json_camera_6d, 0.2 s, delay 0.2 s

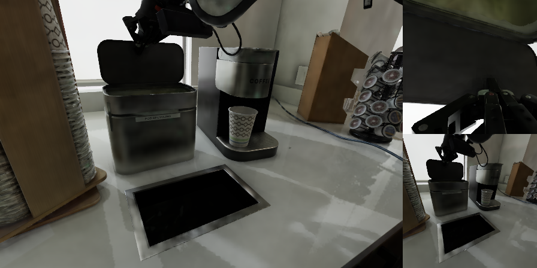R -165 -224 512, -57 41 71, -67 27 -69, 0. Camera 323, 4 -91 -40
{"arm": {"position": [-0.165, -0.224, 0.512], "rotation": [0.474, 0.872, -0.120, -0.668, 0.268, -0.694], "gripper": 0.000}}

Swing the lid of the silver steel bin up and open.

{"arm": {"position": [-0.176, -0.230, 0.526], "rotation": [0.490, 0.862, -0.128, -0.664, 0.274, -0.696], "gripper": 0.000}}
